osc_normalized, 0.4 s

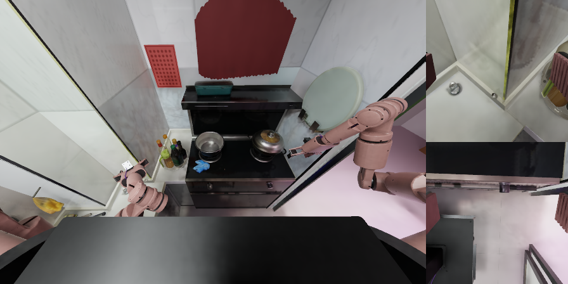R 436 -437 397, 30 0 -95, 4 -100 1, 81. L 394 421 374, 61 60 -52, 70 -71 -1, 81. Base. Camera 59 -1 903, 69 0 -72, 0 -100 0

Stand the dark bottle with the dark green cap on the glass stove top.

[0.000, 0.000, 0.000, 0.000, 0.000, 0.000, -1.00, 0.000, 0.000, 0.000, 0.000, 0.000, 0.000, -0.99, 0.120, -0.002, -0.056]
